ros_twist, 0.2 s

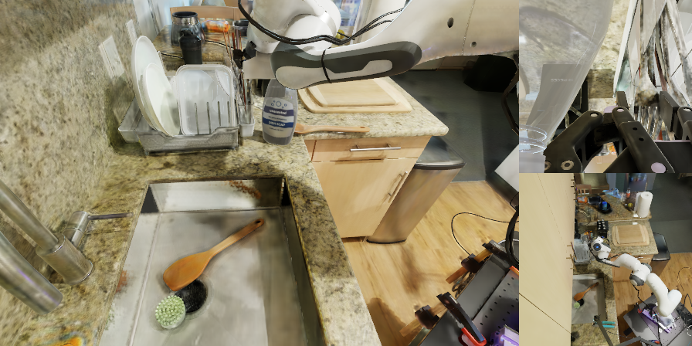R 912 164 376, 64 -23 -73, 41 91 7, 35. Camera 275 599 670, 59 -44 -68, -58 -82 3

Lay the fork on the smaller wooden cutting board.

twist: {linear: {x: -0.002, y: 0.000, z: -0.004}, angular: {x: -0.02, y: -0.01, z: -0.01}}
gripper: {position: 0.000}
